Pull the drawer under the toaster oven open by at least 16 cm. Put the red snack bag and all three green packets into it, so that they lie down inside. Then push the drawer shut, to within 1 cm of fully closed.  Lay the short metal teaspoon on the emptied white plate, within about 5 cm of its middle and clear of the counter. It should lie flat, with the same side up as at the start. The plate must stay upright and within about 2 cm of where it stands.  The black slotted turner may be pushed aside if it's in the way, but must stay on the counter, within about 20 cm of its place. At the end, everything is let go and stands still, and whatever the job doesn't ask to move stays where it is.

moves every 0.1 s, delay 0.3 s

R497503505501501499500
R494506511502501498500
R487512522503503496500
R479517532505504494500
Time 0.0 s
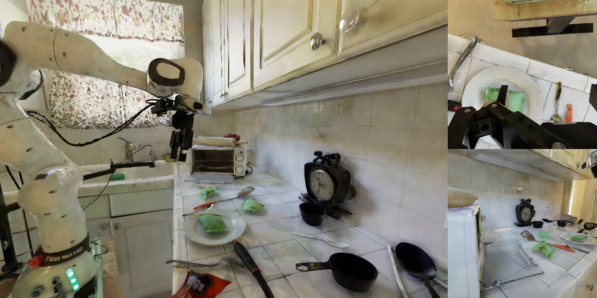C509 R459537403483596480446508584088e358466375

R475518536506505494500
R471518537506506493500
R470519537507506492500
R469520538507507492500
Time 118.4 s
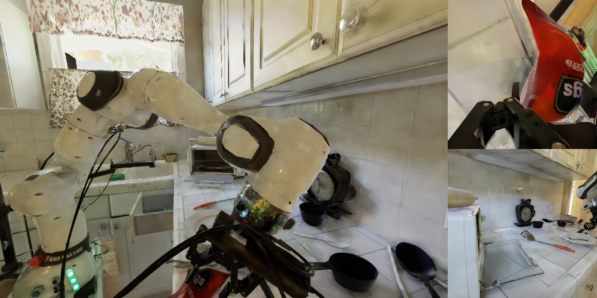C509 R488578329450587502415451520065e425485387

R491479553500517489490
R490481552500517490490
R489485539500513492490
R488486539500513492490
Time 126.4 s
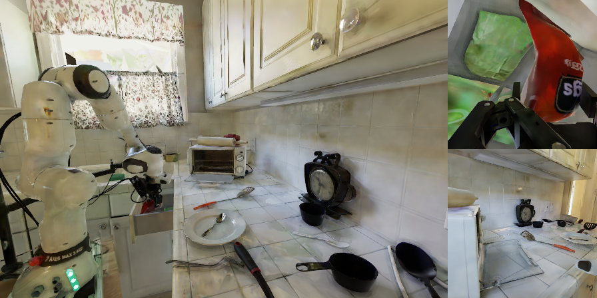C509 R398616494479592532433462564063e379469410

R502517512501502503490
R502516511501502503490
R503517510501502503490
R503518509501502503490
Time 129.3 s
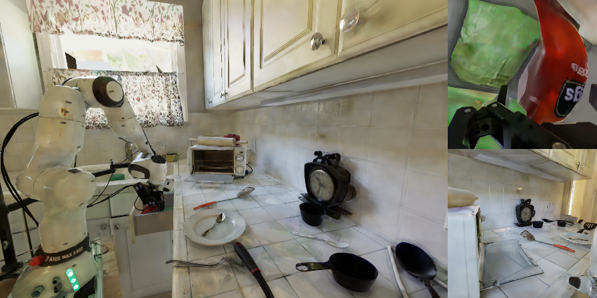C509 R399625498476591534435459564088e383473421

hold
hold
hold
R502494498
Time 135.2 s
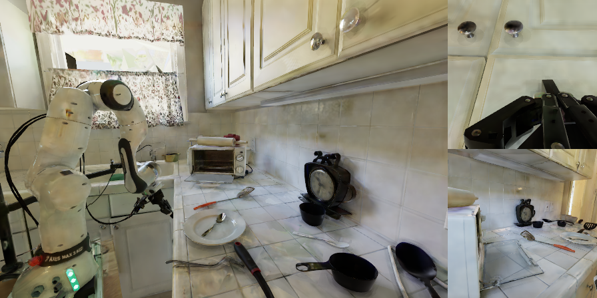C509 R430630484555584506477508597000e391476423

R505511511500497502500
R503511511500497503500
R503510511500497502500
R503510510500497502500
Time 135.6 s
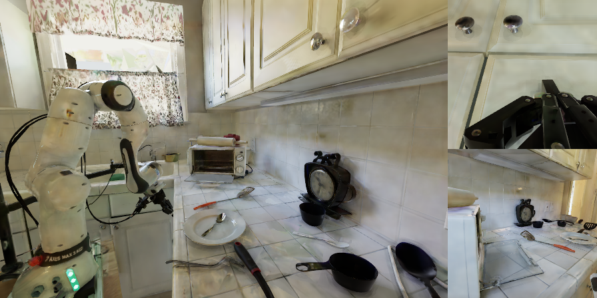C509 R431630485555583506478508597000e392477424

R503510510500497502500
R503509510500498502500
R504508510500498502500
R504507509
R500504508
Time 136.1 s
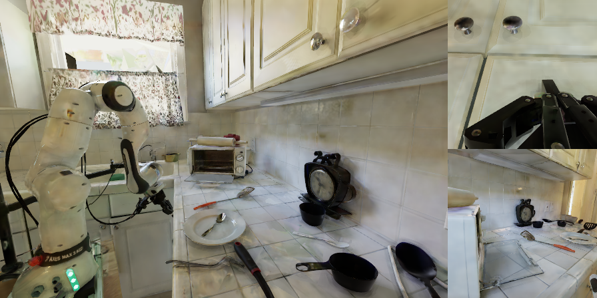C509 R431631485554584506477508597000e392477424

R496501506
R485491503
R474483501
R462468505501499505540
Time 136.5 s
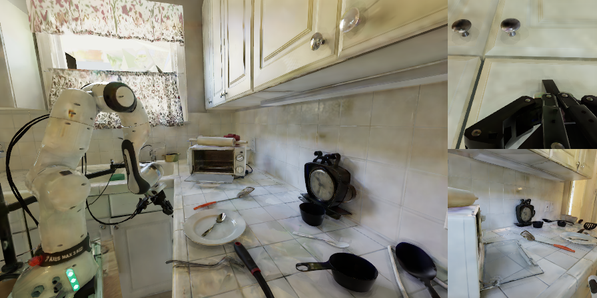C509 R431632486553584507476507597000e393477425

R453455507502500509540
R453449507502499511540
R456448505503499511540
R465459498502499508540
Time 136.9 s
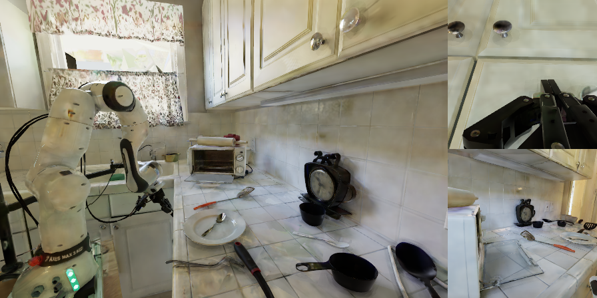C509 R424626491549587508476505597018e389475421

R471471493501499506540
R478484489500499505540
R482493488499500504536
R484497488499500503527
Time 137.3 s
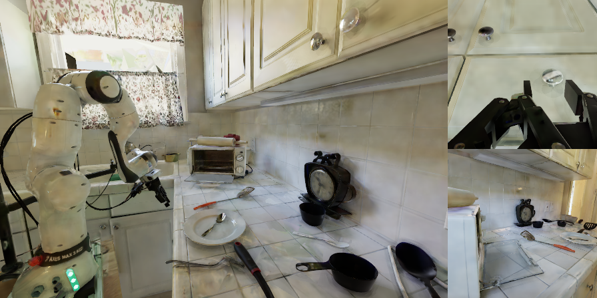C509 R418615495544589511475500597051e384471414

R485499489499500503517
R485499490499500503507
R485499490
R488498491
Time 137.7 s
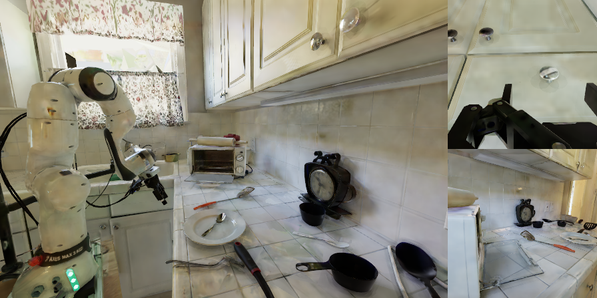C509 R417613495543590511475500597088e382469411

R492497493
R497497496
R500498499
hold
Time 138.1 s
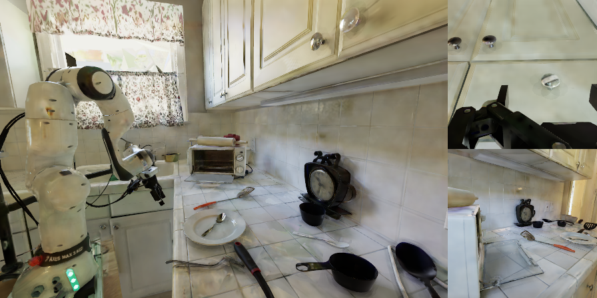C509 R414614492541591510475500597088e381469410

hold
R500502502
R500502502
R500502502
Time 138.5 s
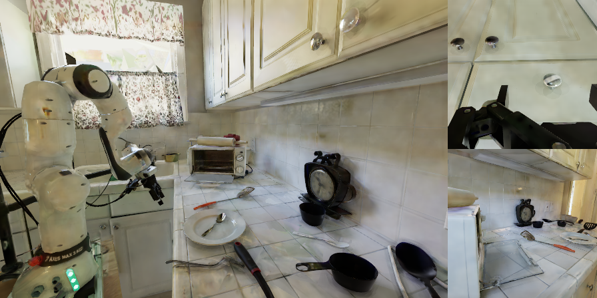C509 R414613492541591510475500597088e380468408

R500502502
R500502502
R500502502
R500502502
R500502502
R500502502
R500502502
R500501502
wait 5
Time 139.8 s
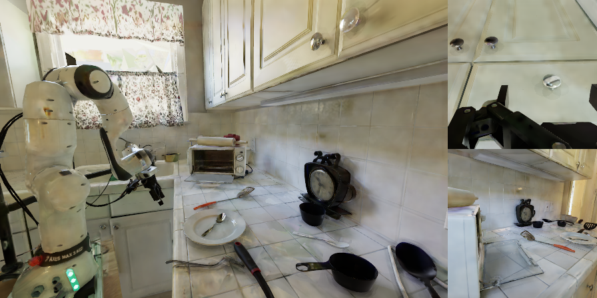C509 R414613492540591510475500597088e381468409

hold
hold
hold
hold
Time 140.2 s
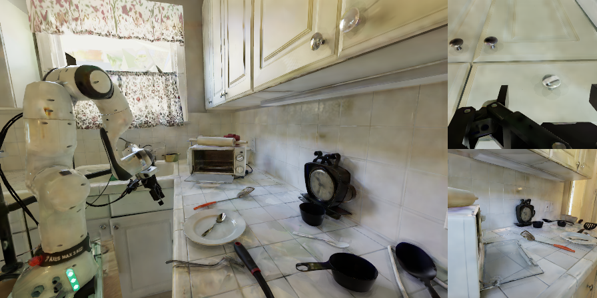C509 R414613492540591510475500597088e381468409

hold
hold
hold
hold
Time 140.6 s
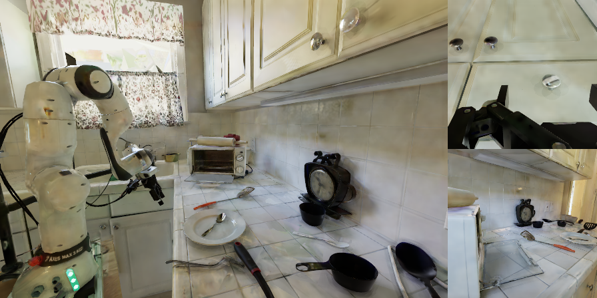C509 R414613492540591510475500597088e381468409

hold
hold
hold
hold
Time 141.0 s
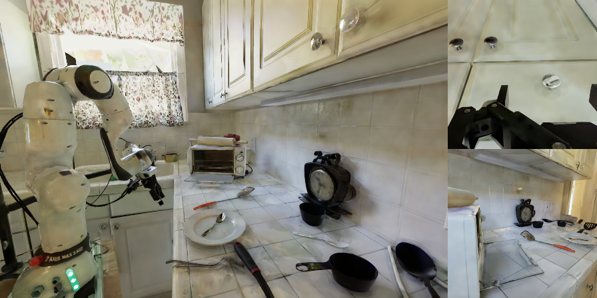C509 R414613492540591510475500597088e381468409

done
